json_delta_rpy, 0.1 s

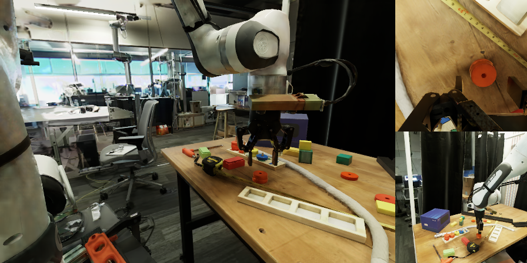R 494 -43 52, -1 0 -100, -75 66 1, 56. Camera 63 -302 246, 62 75 -22, 76 -65 -3

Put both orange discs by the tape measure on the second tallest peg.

{"arm": {"position": {"x": 0.0, "y": 0.3, "z": -4.9}, "grip": 0.68}}
